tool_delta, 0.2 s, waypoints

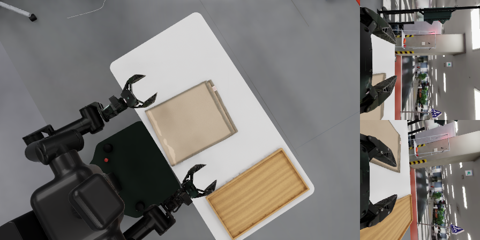R 158 1284 -153, 80 17 57, 57 6 -82, 86. L -120 1214 269, 83 -5 56, 56 0 -83, 94. Camera 1440, 0 100 7, 100 0 0

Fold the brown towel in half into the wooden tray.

R469458512498488498480
